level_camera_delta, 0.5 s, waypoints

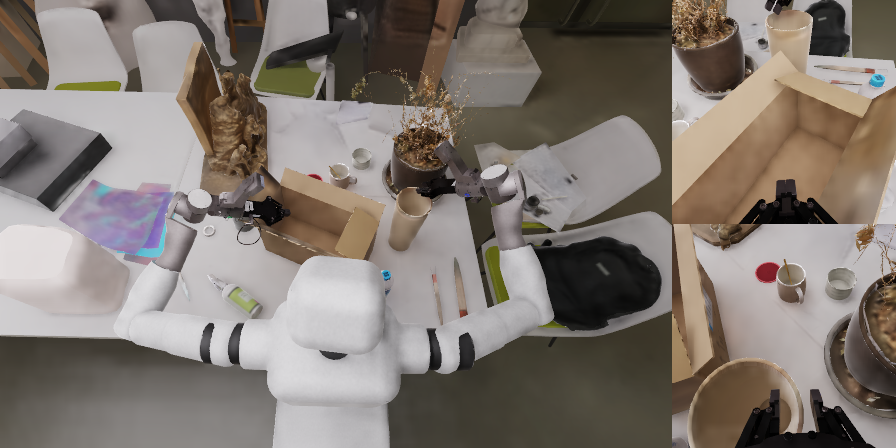R 290 915 655, -56 70 44, 66 6 75, 28. L -136 905 551, 85 48 19, 20 4 -98, 0. Camera 1215, 1 87 49, 100 -1 0

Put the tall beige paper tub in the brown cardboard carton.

R499501500500500500501 L554522490504520505500
